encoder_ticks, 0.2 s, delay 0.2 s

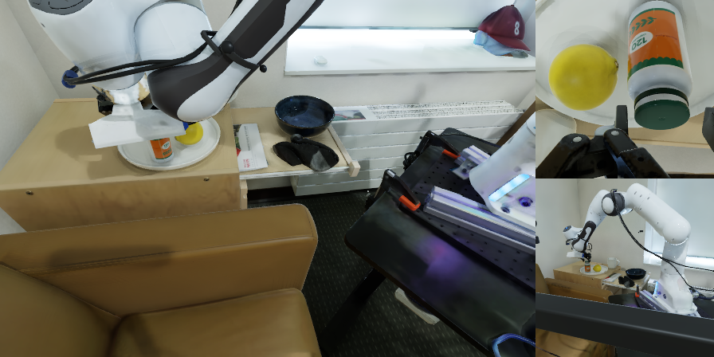R joints 54 53 -13 -79 -35 135 98, 620 464 159, 50 -27 -82, 48 88 0, 58. Camera 103 629 498, 47 -50 -72, -69 -72 5
2665,2650,1895,1147,1653,3586,3162,58

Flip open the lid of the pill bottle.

2667,2645,1893,1142,1652,3586,3161,58
